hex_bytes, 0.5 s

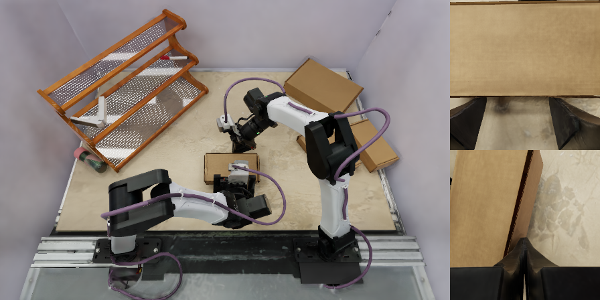R 36 804 433, -69 65 -30, -25 17 95, 0. L 28 826 325, -3 46 89, 100 4 1, 76. Camera 861, 0 88 48, 100 -1 0

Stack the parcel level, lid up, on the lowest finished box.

7E67FD7DF7F180181FFFF80881C80E7E4808801200
